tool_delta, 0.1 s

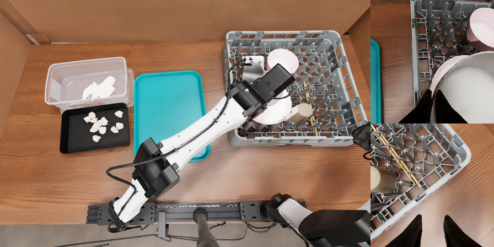R 522 574 151, 28 89 36, 78 0 -62, 21. L 198 572 327, 19 72 66, 98 -15 -11, 7. Camera 792, -1 95 33, 100 1 0

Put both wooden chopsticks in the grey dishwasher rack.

R500500500500500500501 L493535518485495504493
